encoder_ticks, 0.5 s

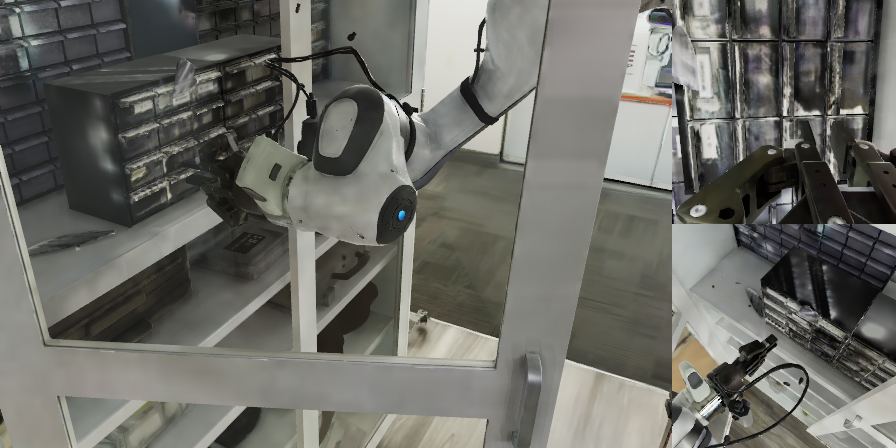R joints 17 26 5 -101 -139 140 57, 794 238 75, 99 -7 -10, -10 2 -99, 20. Camera 166 807 412, 50 -74 -45, -83 -56 0
2244,2348,2103,898,467,3635,2702,20

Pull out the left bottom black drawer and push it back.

2247,2428,2111,962,360,3618,2764,20
